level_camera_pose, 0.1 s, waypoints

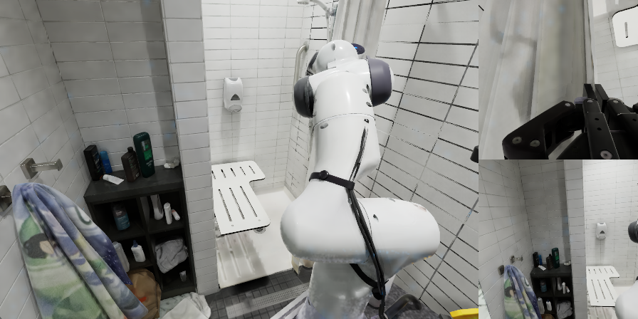R 450 310 1165, 8 77 63, -99 1 12, 3. Camera 654, 0 47 88, 100 0 0
R613577541508577563401501512003

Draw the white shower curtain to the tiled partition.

R595577536508577564401500512000
